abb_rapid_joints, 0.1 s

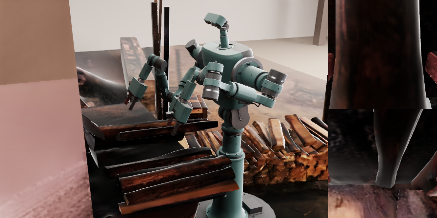R joints 153 -114 60 92 -9 -123 32, 479 -203 142, 49 0 -87, 0 100 0, 86. L joints -34 79 19 -123 -77 74 -111, 372 153 124, 41 -3 -91, -5 -100 1, 74. Camera 961 1676 823, -32 -88 -34, -94 34 0
T_ROB_R: MoveAbsJ [152.6,-114.0,59.8,92.1,-9.4,-122.6,32.3], vmax, fine, tool0;
T_ROB_R: g_MoveTo 86.0;
T_ROB_L: MoveAbsJ [-34.1,79.0,18.8,-123.2,-77.4,73.6,-111.5], vmax, fine, tool0;
T_ROB_L: g_MoveTo 74.1;

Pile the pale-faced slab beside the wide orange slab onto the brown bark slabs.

T_ROB_R: MoveAbsJ [152.6,-114.2,59.6,92.1,-9.3,-122.6,32.3], vmax, fine, tool0;
T_ROB_L: MoveAbsJ [-35.3,69.3,19.5,-127.6,-76.4,73.4,-106.5], vmax, fine, tool0;
T_ROB_L: g_MoveTo 32.6;
